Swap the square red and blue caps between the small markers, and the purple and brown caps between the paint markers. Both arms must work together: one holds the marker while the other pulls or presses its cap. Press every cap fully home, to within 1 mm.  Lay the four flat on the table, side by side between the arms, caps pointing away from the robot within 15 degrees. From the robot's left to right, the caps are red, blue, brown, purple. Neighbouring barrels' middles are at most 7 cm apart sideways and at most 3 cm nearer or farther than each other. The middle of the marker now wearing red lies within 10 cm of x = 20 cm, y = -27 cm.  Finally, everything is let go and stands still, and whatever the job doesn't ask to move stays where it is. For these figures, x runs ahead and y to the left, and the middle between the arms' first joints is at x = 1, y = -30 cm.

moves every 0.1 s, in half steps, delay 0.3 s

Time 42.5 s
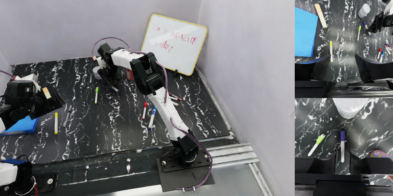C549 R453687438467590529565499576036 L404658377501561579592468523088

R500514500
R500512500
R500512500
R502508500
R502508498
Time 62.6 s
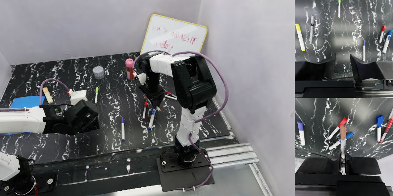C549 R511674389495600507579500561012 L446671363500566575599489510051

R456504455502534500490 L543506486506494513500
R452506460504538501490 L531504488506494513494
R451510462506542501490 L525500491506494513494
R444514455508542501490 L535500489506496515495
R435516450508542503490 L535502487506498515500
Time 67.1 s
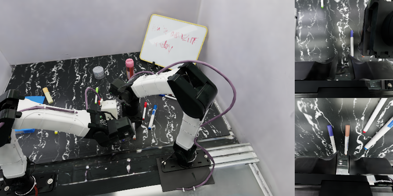C549 R485682366491599514599507513030 L467676356491565575599502510035

R507508570486496484500 L568500513499500506500
R511508553486496486500 L568518511499500508500
R512516527489496489500 L562542508499500508500
R510522511491496493500 L551550505499500508500
R508520503492496497500 L533542502499498506500
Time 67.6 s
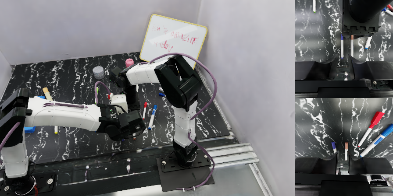C549 R484683383497599512599501511030 L480672360493565576600499510035

R506522501494498499500 L522538501
R504524499 L514534500
R504524499 L510532501
R506526497 L508534499
R505524495 L508532499
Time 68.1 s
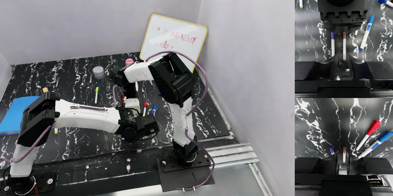C549 R485685384500600509599499513030 L487679362491566575599503510035

R505524495 L506530499
R505520495 L502530500
R505516495 L500534498
R505514495 L496538497
R505512495 L491540495
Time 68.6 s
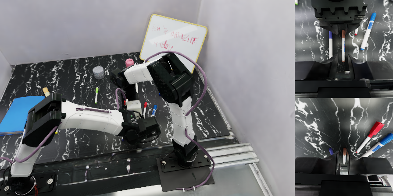C549 R485687384500600510599499513030 L489683362491566575599503510035

R507512495 L489536495
R507512495494502499500 L489528495
R505510495 L491524495
R503506496 L491522495
R502502498 L489522495
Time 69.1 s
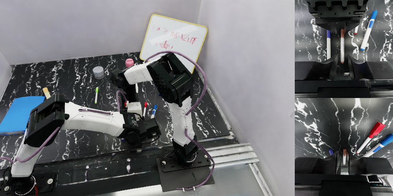C549 R485688384500600509599499513030 L489686362491566575599502510035

L489522495
L491520495
L496512497
L496510497
L496510497
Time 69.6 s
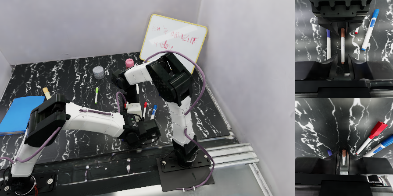C549 R485689384500600507599499513030 L489687362491566575599502510035

L496510499
L496510499
L496510499
L496510499
L496510499
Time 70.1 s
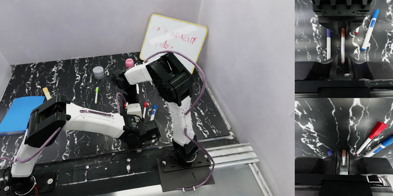C549 R485689384500600507599499513030 L489687362491565576599502511035

L496510499
L496510499
L496510499
L496502499
L496494499
L496494499
L498494498
L498498498
L498500498
R500500500500500500470 L498500498498502500465
R500500500502500500470 L498500498498502500465
R500500500500500500481 L494500499498502502478
R498500500500500500490 L494500497497502504489
R500500498500500500490 L494500497497502504489
R500500500500500500490 L494500497497502504489
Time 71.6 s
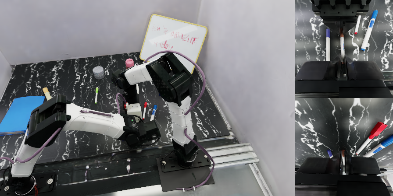C549 R485689384500600507599499513011 L489687362491564576599501511012

R500490500 L496492499
R502482500502500502490 L496482499496502503490
R502470500 L498472498498502500490
R502460502504500503490 L498460498
R502450502507500505490 L498452498
R504444501507500505490 L500444500498502498490
R503448510507500505490 L503446496
R504456514506500503490 L506452487493502495490
R500460532511500505490 L507458475489502493490
R497462551517500504490 L507460463485502494490
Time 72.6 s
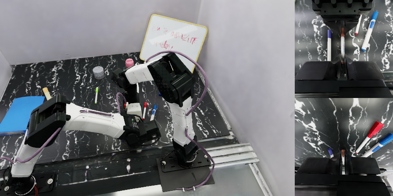C549 R485687384499600509599500513011 L489686362490563577599502511012

R492460574525500505490 L505464449483502494490
R490462592531500506490 L506468437479502495490
R488466590531502506490 L502472437479504497490
R487470588531504508490 L500474439480506499490
R485474587529504506490 L497478448484508504490
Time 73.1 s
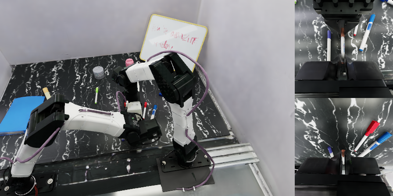C549 R486685384500600508599499514011 L490684362490563577599500513012

R485476583525504505490 L494480454487510508490
R486478575518506502490 L491480463491510509490
R487482566512506500490 L490480471495510511490
R486484562510506501490 L490482469495510511490
R487486558508504501490 L492482467493510509490
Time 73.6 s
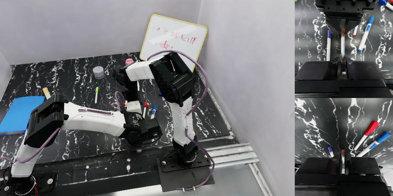C549 R486684384500600505599499515011 L490683362490563577599498515012

R487486558513504504490 L492488467491510509490
R487486558517504506490 L493494465491510507490
R489492558519504506490 L493500465491510507490
R489498558519504506490 L493504465491510507490
R489504558519504506490 L496508466491510507490
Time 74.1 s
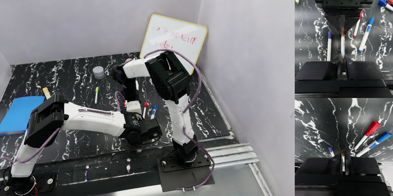C549 R486684385503600498599497515011 L490683363489562578599498515012

R489506558521504505490 L496510466489510508490
R491504558521504505490 L496506466489510508490
R491508558521504505490 L496508466489510508490
R491512556521504505490 L498514466489510510490
R491512556521504505490 L497512464489510510490
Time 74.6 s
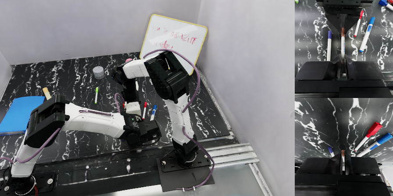C549 R486685385503600498599498515011 L489684363490561579599498515012

R493514555521504505490 L497508464489510508490
R493514555521504505490 L497504464487510508490
R493512555521504505490 L497500464487510508490
R495508555521504503490 L499498464487510508490
R495506555521504503490 L499496464489510506490
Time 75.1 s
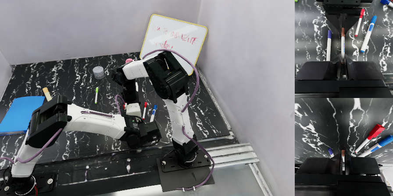C549 R485687385502600498599498515011 L489686363489561579599499515012

R495506555521504503490 L500496466489510506490
R495506557523504503490 L500496468489510506490
R495506557523504503490 L500496468489508506490
R493504557523504503490 L500496468489508506490
R493504557523504503490 L498494468489508506490
R493504557523504503490 L498494470489508506490
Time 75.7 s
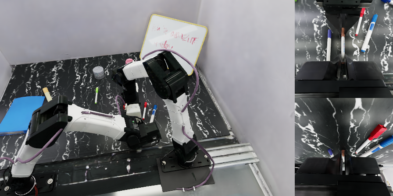C549 R485688385502600497599498514011 L489687363489561579599499514012

R493504557523504503490 L500494470489508506490
R493504557523504503490 L500494470489508506490
R493504557523504503490 L498494470489508506490
R493504557523504503490 L498494470489508506490
R493504557523504505490 L500494470489508506490
R500500500500500500490 L500500500500500500490
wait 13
R500494502504500501490 L500492498498502500490
R502488502508502503490 L500484498
R502476500515502504490 L502472500494504499490
R504464497523502507490 L502460500492506499490
R504456497525502507490 L502452500492506499490
R502452500525502505490 L500446502492506497490
R498458512523502503490 L500452500492502497490
R497470521518502502490 L501462494489502495490
R496478545522500501490 L506470481485500494490
